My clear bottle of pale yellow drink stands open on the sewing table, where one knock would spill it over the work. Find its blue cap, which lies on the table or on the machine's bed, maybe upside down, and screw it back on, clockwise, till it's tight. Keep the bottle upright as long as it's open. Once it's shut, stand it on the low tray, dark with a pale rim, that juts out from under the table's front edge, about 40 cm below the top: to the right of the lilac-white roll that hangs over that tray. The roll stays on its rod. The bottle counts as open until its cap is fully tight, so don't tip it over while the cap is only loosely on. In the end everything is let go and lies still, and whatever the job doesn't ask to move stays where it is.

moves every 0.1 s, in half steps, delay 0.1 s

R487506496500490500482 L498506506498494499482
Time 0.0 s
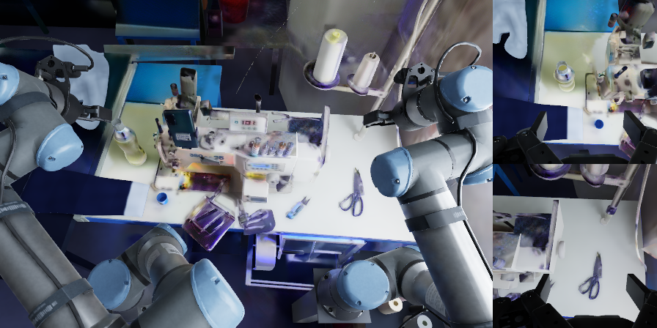C559 R597660370499589546600501500087 L405657372501588548600500497087

R473514491500482500482 L498510512498490499482
R438532477503456499483 L494524525495474496483
R412546466503438497500 L492534537495464496500
R384560455505416497500 L489546547492450493500
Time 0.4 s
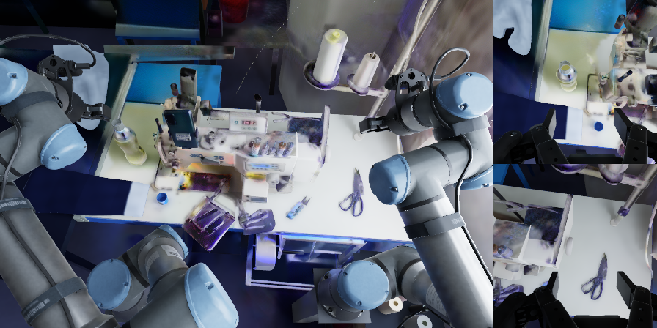C559 R587665367489589545597500523070 L404660376496589546599498511069

R376566454503412497500 L489550551491448495500
R371568451505408497500 L487552552490446492500
R371568451505408497500 L489552553492446493500
R372566449505408497500 L489550553492446493500
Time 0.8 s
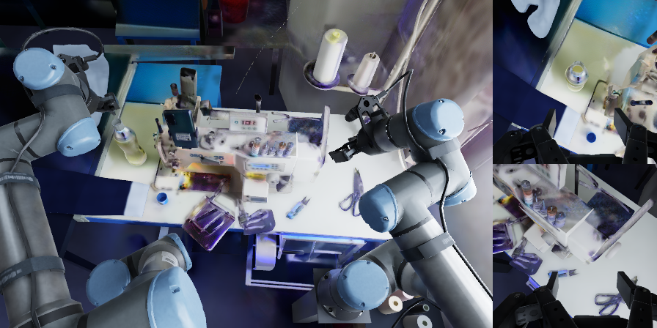C559 R564677358468588535570497572070 L401670385486592538590496543069

R373568451503408497500 L488548555491446495500
R372570453504410495500 L488548555491446495500
R374570456504412495500 L488550555491446495500
R374570460504416495500 L489548553492446493500
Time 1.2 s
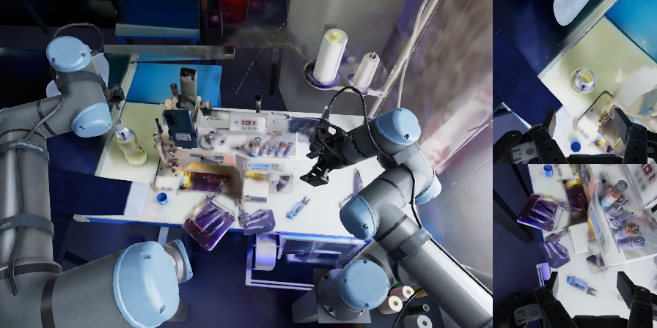C559 R541689349455588514519494598070 L399679395478594526570496572069

R375570465504420493500 L489548553492446493500
R376572473505426491500 L487548551492448493500
R374572479506432489500 L489552551491450495500
R375572490506438489500 L487554540493462496500
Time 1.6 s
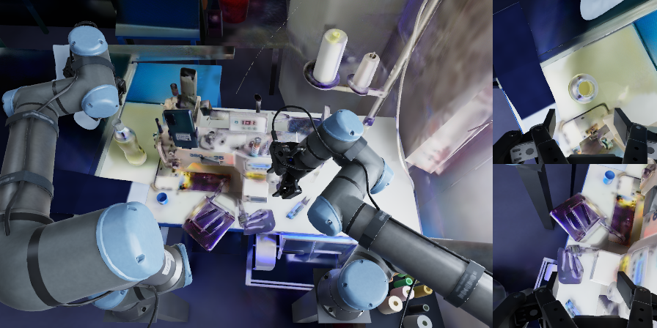C559 R519702344458591495471491595070 L397688404476596513542499591069

R375568496506442489500 L487558532494472498500
R376570505508448488500 L485558518498486499500
R376570511509452486500 L484558511498494499500
R375572520511458485500 L489544503
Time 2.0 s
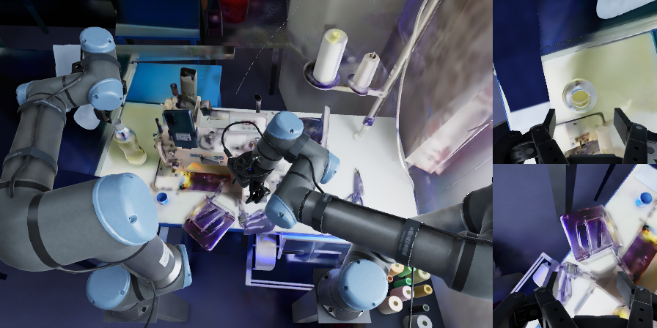C559 R496715344468594487440491579070 L395698408475597508531500595069

R375572526511462485500 L493530502
R375572532514468484500 L497514501
R374572536514470484500 L497506501
R375572540515474482500
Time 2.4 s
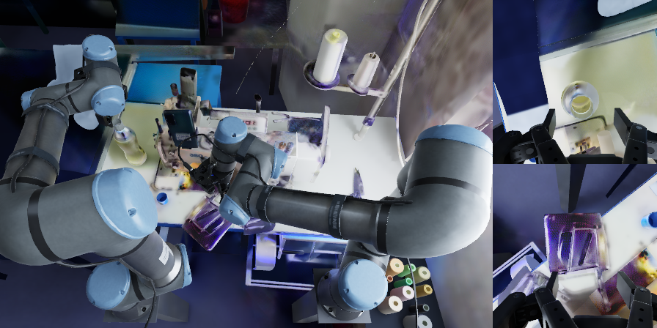C559 R473728350481598489423492564070 L394702408475597508531500595069

R376574543515474482500
R376574543515476482500
R376574543515474482500
R380572536511478485500
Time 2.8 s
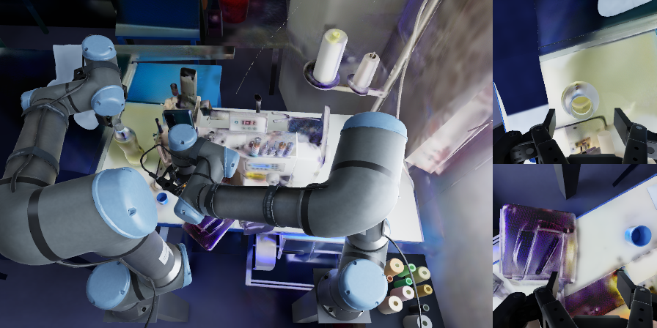C559 R451742358494600496413497550070 L394702409475597507531500595069

R384568531511482487500
R399558519505490491500
R410550512504494495500
R439534505
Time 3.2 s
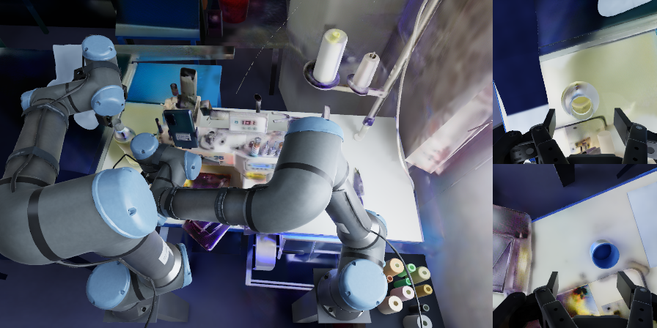C559 R431753362500600500409501542070 L394702409476597507531501595069

R459522503
R483508501
R492504499
hold
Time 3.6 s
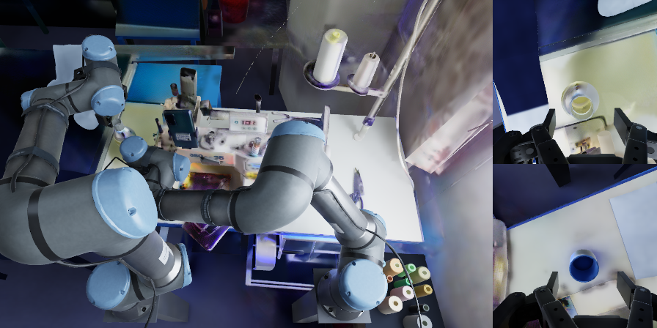C559 R426755362500600500409500542070 L394702409476597507531501595069

hold
hold
R499508497500500500492 L500510500502500501488
R499514496500500500492 L498518499502500501488
R500532494500500500486 L494540498500500500483
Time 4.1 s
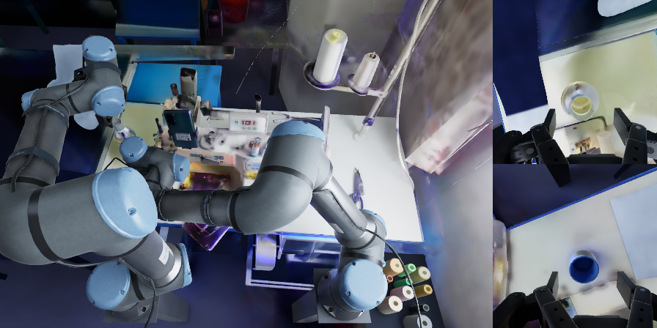C559 R426756362500600500409500542063 L394704408475597508531500595058

R503544492500500500493 L492554499500500500494
R504542495500500500494 L491550501500500500495
R503528499 L493532502
R502512501 L496512501
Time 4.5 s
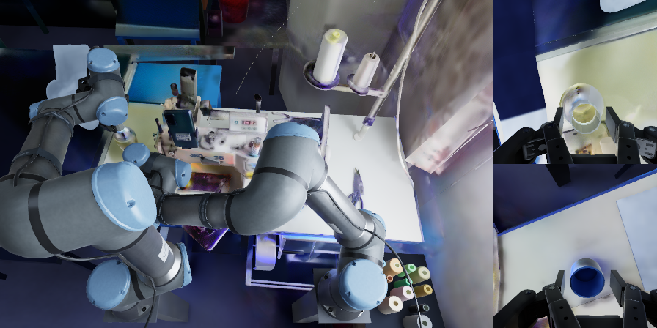C559 R427763361500600500409500542056 L392711409475597508531500595051

R500506500 L500506500
hold
hold
hold
R500500500500500500460 L500500500500500500460
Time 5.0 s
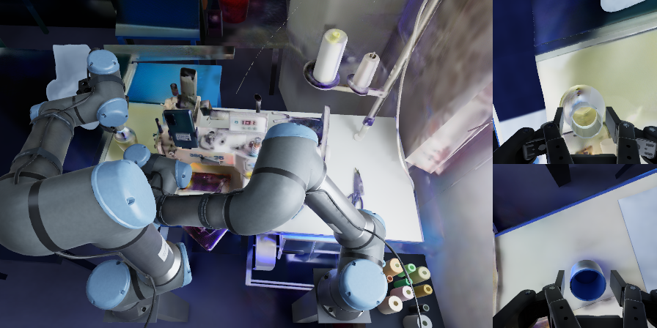C559 R427763361500600500409500542056 L392712409475597508531500595051

R500500500500500500460 L500500500500500500460
R500500500500500500460 L500500500500500500460
R500500500500500500460 L500500500500500500465
R500500500500500500460 L500500500500500500464
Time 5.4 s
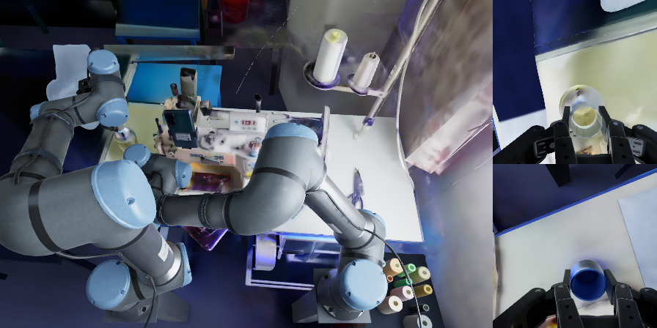C559 R426763361500600500409500542041 L392712409475597508531500595035

R500500500500500500460 L500500500500500500464
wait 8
R504490499 L500496500
R508478501 L500494500
R522446499497502501490 L500488500
R530422497496504505490 L499480502
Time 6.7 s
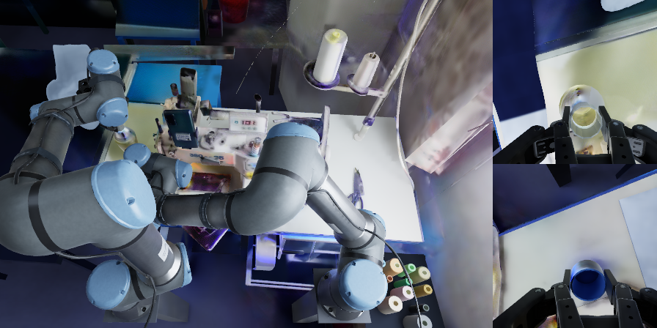C559 R428760361500600500409500542041 L392712408476597508531500595035

R558420477487520519490 L499474502
R578434461479534531490 L499470502
R599448444469548542490 L504476482502512501490
R600452441465550547490 L508480465502522501490
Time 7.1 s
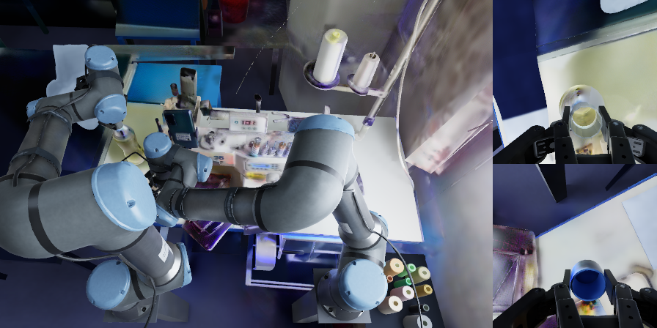C559 R441748355483598490419492558041 L392708408476597508532500595035

R602454439465552549490 L515490435500540500490
R599450442466550552490 L517492423500550500490
R587438449467548554490 L521496412500558500490
R574428455468544557490 L518496413502558501490
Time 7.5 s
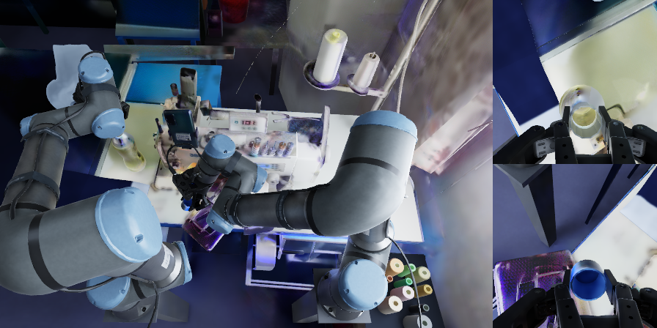C559 R459739344448583481446486583041 L395707395479597515558500581035

R553414467470540558490 L523498417502556501490
R542408476474536559490 L527496418502554501490
R524400485478532560490 L536496423500552500490
R516400491480530559490 L542498425500550500490
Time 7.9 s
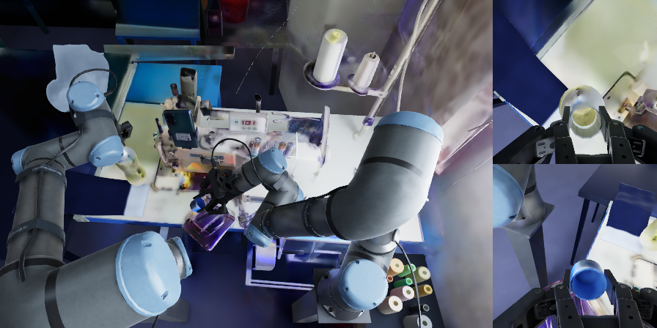C559 R467723339417554485474486595041 L401707380486597521583500556035

R501388498484528562490 L550500432500546500490
R492378504487526565490 L555500436502544501490
R482362509489526572490 L563498443500542500490
R481354513487528576490 L570500448500542500490
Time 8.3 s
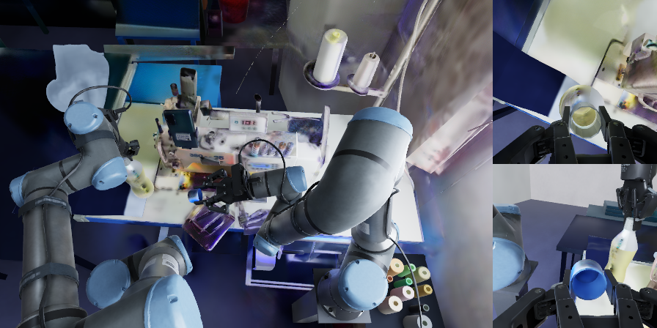C559 R466701340401514498496488599041 L410707368492597525595500530035

R479356512487526576490 L575500451500540500490
R482364511487524570490 L578500450502538501490
R487402508492518550490 L569504458502532501490
R492434506493512534490 L561508463500528500490
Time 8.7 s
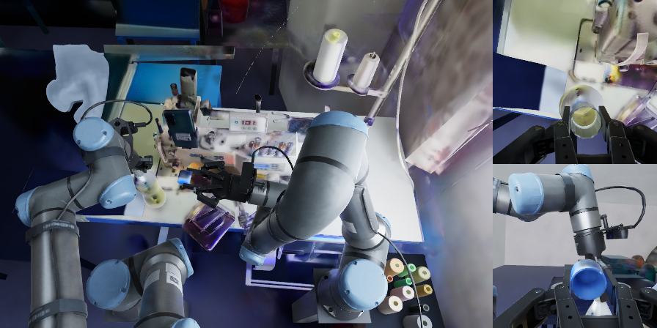C559 R462676342405471514515498599041 L424707359498597526600500507035

R495474503497506514490 L537518477500516500490
R497488501500502506490 L524522485500506500490
L511520493
L508512496
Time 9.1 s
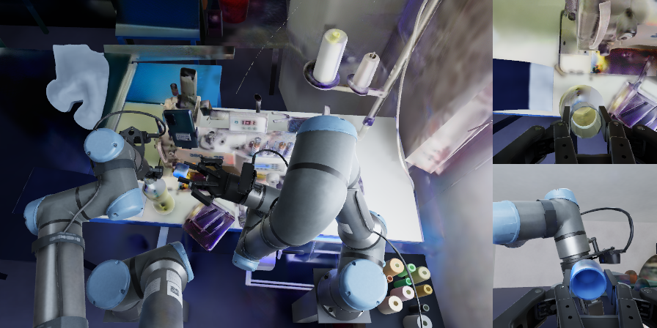C559 R462673342408466517518500598041 L430711356500597526600500500035

L503504499
hold
hold
hold
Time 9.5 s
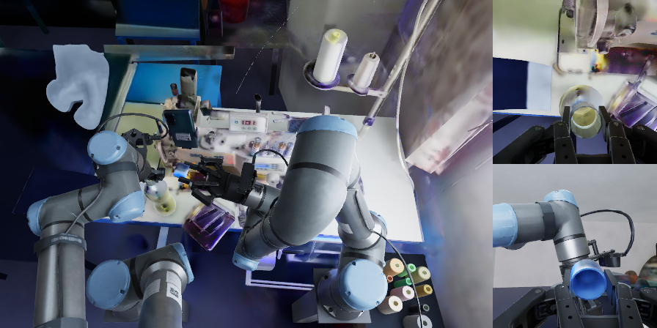C559 R462673342408466516518500598041 L430712355500597526600500500035

L500502500
L500504500
L500504500500500500525
L500502500500500500525
L500500500500500500525
L500502500500500500518
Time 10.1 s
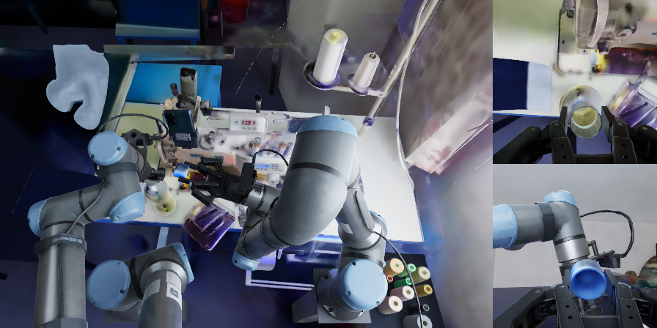C559 R462673342408466516518500598041 L430712356500597526600500500054

L500502500500500500505
hold
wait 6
L498488499
L499476497
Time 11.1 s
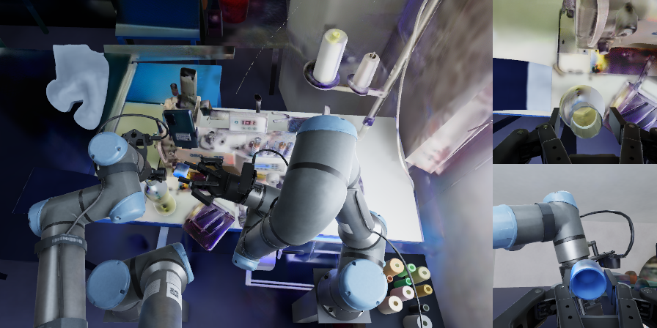C559 R462673342408466516518500598041 L430712355500597526600500500060

L497440495499502497500
L499416491500502494500
L513386487492508474500
L529378482485512455500
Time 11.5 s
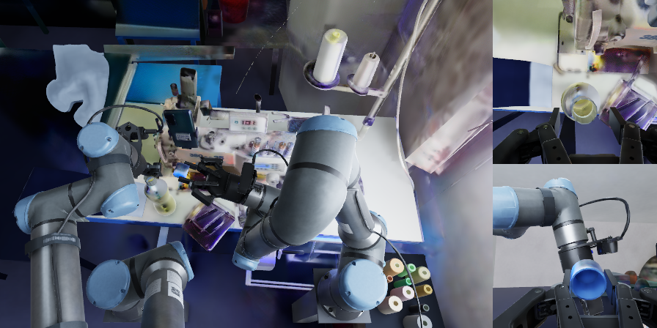C559 R462673342408466516518500598041 L431699354506597524600495499060

L542374480481518437500
L545384479479520432500
L545404479480520428500
L542422480478520427500
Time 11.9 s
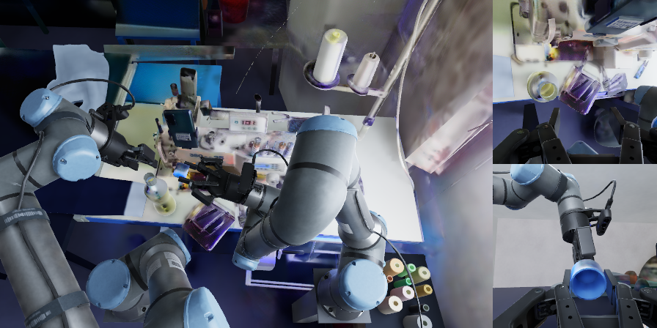C559 R462673342408465516518500598041 L439678350547588507588453491060

L540450482481516424500
L537462485481516424500
L532474485484514429500
L530476487485514436500
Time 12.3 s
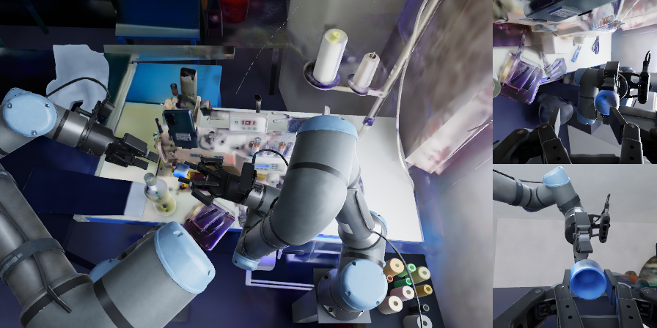C559 R462673342408465516518500598041 L446670346582556491555417491060

L522484491491510453500
L515490492492506468500
L505494497496502486500
hold
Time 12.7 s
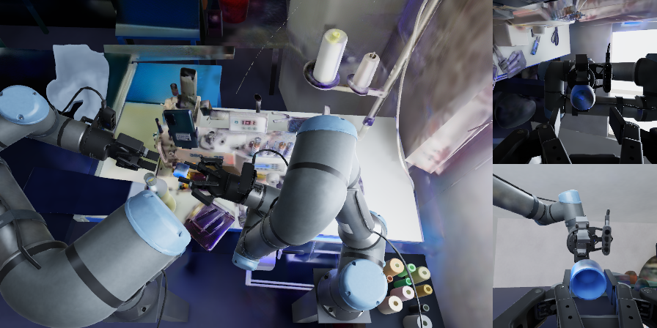C559 R462673342408465516518500598041 L449668344593534484534406494060

hold
hold
L511504499
L520508498
L546518494
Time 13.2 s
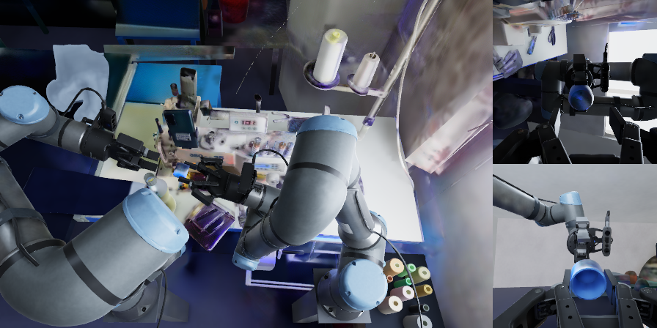C559 R462673342408465516518500598041 L451669344593534484533406494060

L561524493501502503500
L566526491
L554522491
L536514493
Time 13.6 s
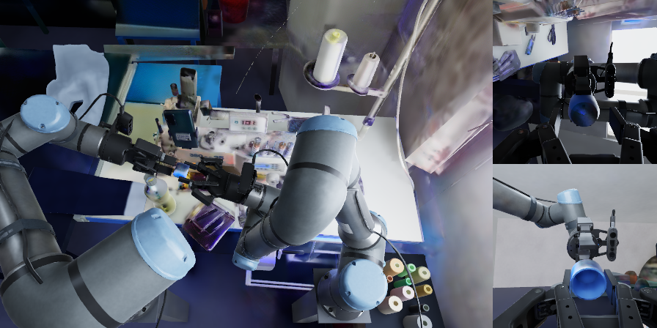C559 R462673342408465516518500598041 L461673343592535484534406493060

L525508496
L511504497500500500460
L505502497500500500460
L500500500500500500460
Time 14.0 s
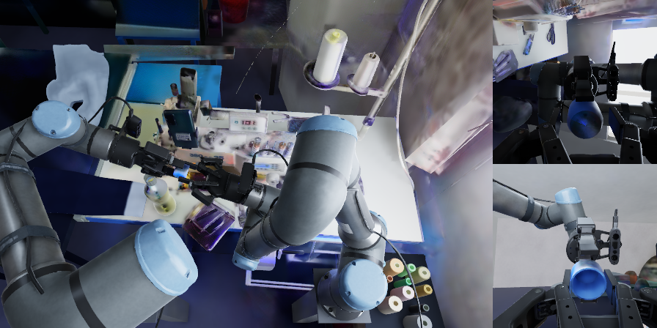C559 R462673342408465516518500598041 L464674343592535484534406494042

L500500500500500500460
L500500500500500500460
L500500500500500500460
L500500500500500500460
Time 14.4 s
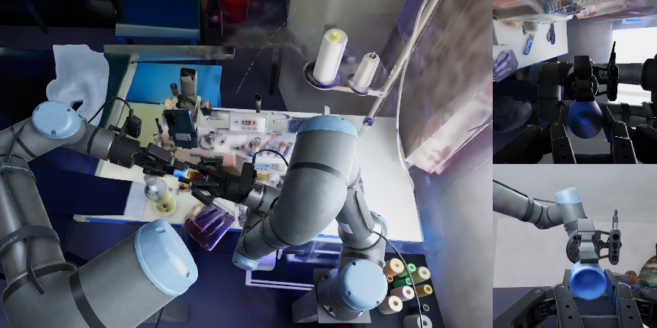C559 R462673342408466516518500598041 L464674343592535484534406494040

hold
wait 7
R500500500500500500522
R500500500500500500522
R500500500500500500522
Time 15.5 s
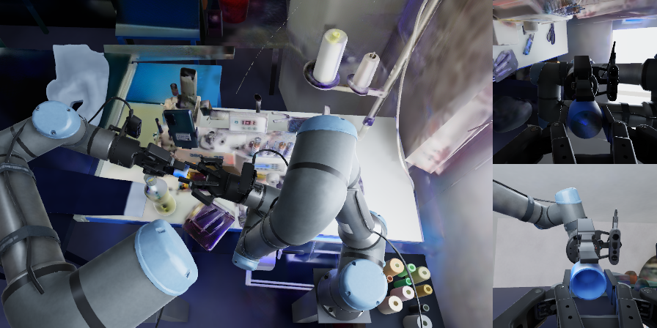C559 R462673342408465516518500598045 L464674343592535484534406494040

R500500500500500500517
R500500500500500500505
hold
hold
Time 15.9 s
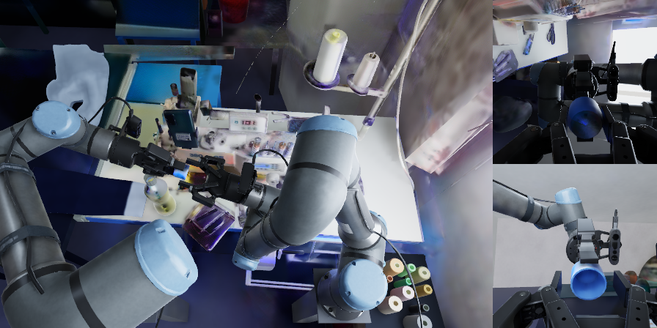C559 R462673342408465516518500598063 L464674343592535484534406494040

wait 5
R505502497500500500507 L485494501
R511504497500500500507 L471490505
R527510494500500500507 L447492514497488522490
R538516494 L436498521492478544490
R540526494499500497518 L428506527487464571490
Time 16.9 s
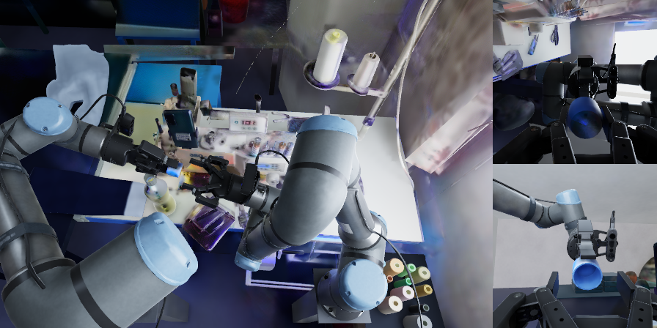C559 R466674341408465516518500598070 L456673345588545489546411498040

R535530495498500493518 L429512529485458583490
R519540500497500489518 L429516529485452590490
R505546504497502484506 L430514527484452587490
R487554508496502482500 L437512525480446578490
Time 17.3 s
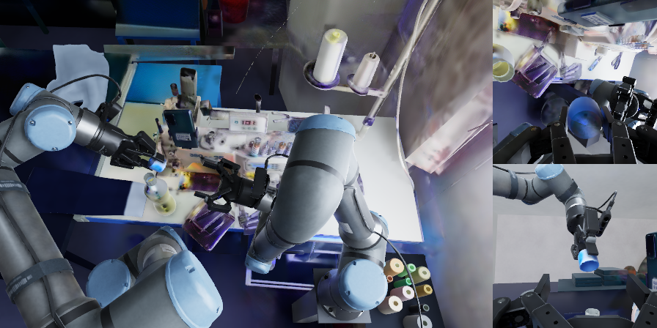C559 R470680341406470517518500598087 L443676350554584502582447524040

R480556508495504477500 L441510525480440571490
R475558511495502477500 L453510522480430559490
R475558511495504477500 L458510520481424551490
R475558511495502477500 L469508517482410536490
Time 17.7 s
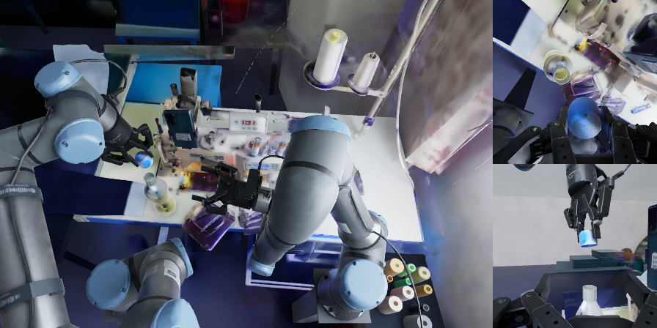C559 R466690343403484519520501598087 L434678354514599504576487563040

R476560509495504477500 L475508517485404527490
R475560511495502477500 L487506515491392514490
R475558511495504477500 L493506515495388509490
R475558511495502477500 L498506512499380504490
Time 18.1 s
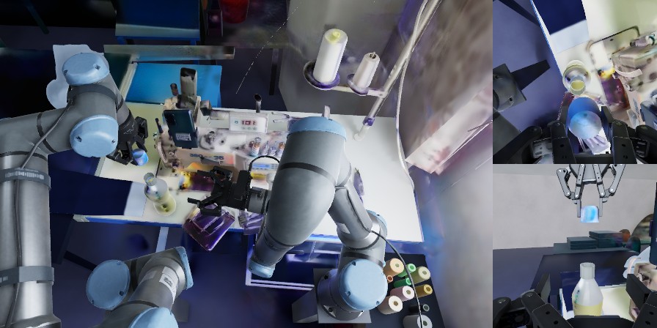C559 R462700345402499522522501598087 L430679356501600500522500598040

R476558509495504477500 L501508511497380501490
R478556509495502477500 L501506511500378500490
R475558511495504477500 L501508511500378500490
R477556511495502477500 L501508511502378501490
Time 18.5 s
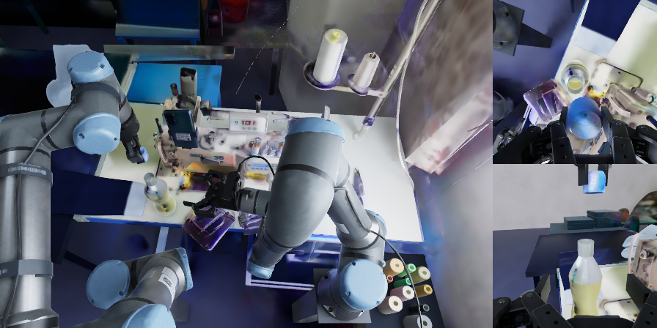C559 R457711347404514523523501597087 L430680358500600500447500585040

R475556511495504477500 L501510509500378500490
R478554509495502477500 L501508509500386500490
R478546509496502480500 L501506509500392500490
R485534506498502487500 L502504507500424500490
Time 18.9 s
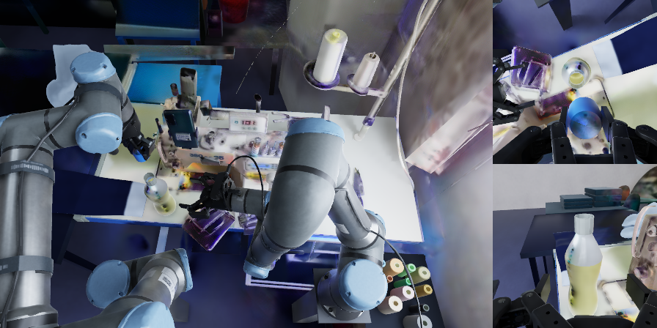C559 R453720348407528524525501597087 L430682360500600500404500527040

R490522505499502491500 L501504504500448500490
R496512501 L501502503501480498490
R497506501 L499502502500490500490
hold
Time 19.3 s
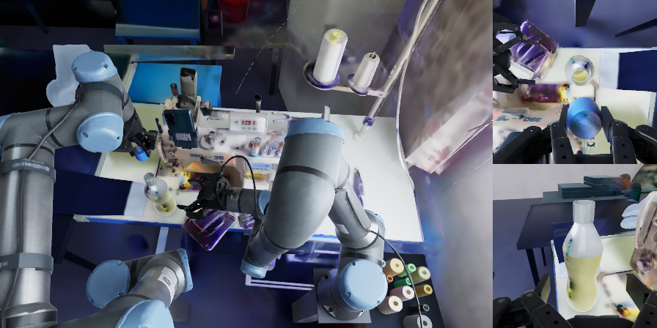C559 R452723349408531525526500597087 L430682361500600500400500505040

hold
hold
hold
R491502503 L498504499500488500490
R479504506 L496508499500476500490
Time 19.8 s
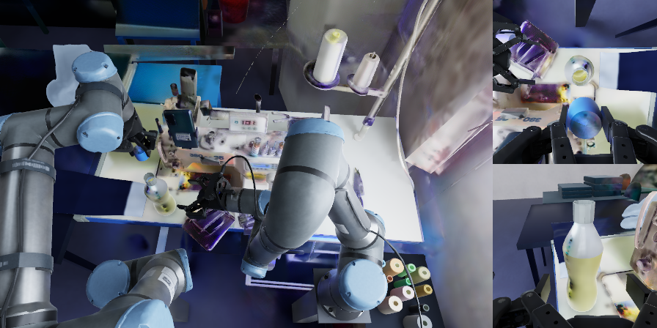C559 R452723349408531525526500597087 L430682361500600500400500503040

R449510515 L491520497500444500490
R426516520 L485528495503420499490
R433514518 L487526496503426499490
R456512511 L491516497500450500490
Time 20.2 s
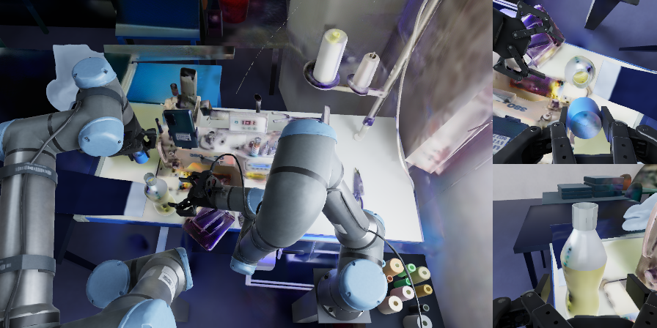C559 R441724352408531525526500597087 L428686360500600501407501463040

R482508503 L496506499500480500490
R491506501 L496504499500490500490
hold
hold
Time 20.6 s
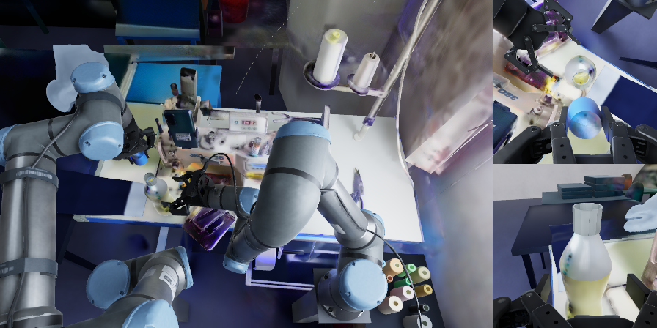C559 R438725352408531525526500597087 L428687360500600501411500454040

hold
R495504503500498500500 L499502497500492500490
R489504503 L499506497500486500490
R472506508 L496512494498464499490
R461508510 L492518493498450499490
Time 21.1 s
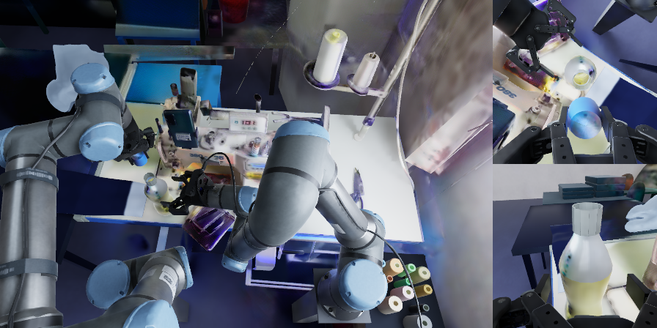C559 R437726353408531524525500597087 L427688359500600500415500447040

R453510514 L491522491498438499490
R454510512 L491524491500438500490
R465508509 L494518494500454500490
R475504504 L495510496500468500490
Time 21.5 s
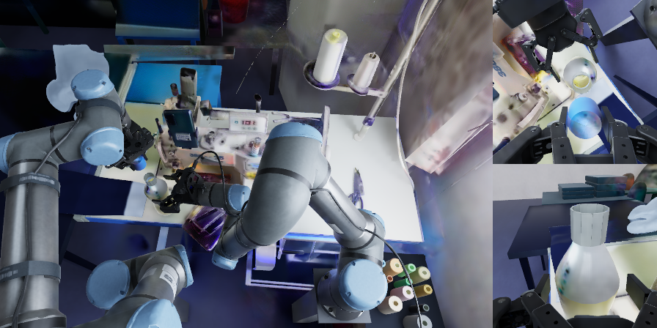C559 R428727355408531524525500597087 L426692358501600500441500419040

R491502501502500501460 L499504497500488500490
R496502501502500501460 L499502497500494500490
R500502500502500501460
R500502500500500500460
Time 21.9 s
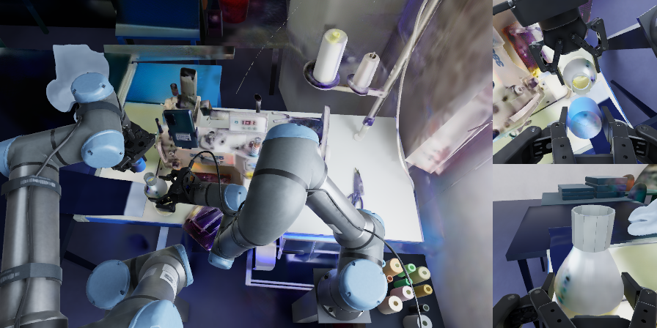C559 R427727356408530524525500597077 L425693357501600500446500416040

R500502500500500500460
R500502500500500500460
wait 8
L505504497
L510510495
L523522487499504502490
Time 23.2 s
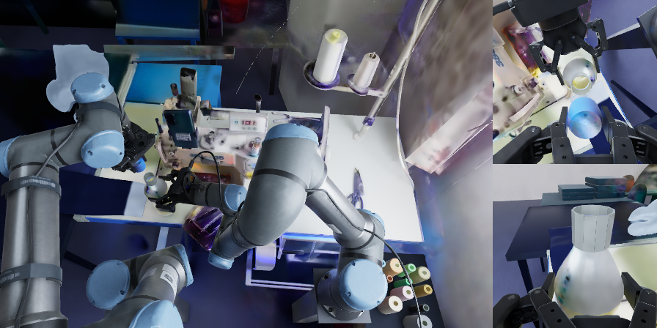C559 R427727356408530524525500597077 L426693357501600500446500416040

L532532481499506502490
L527538484499506502490
L516538491
L505528497
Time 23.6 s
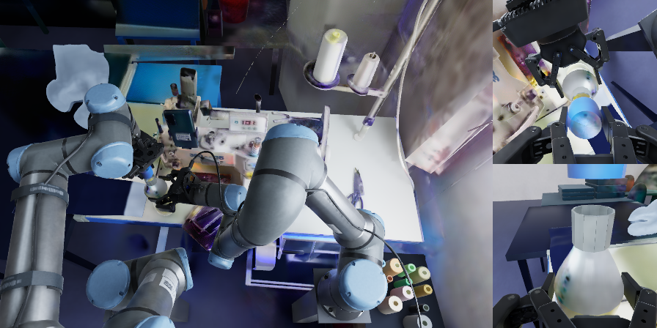C559 R427727356408530524525500597077 L430699354500600499443499418040

L503518499
L500508500
L500504500
hold
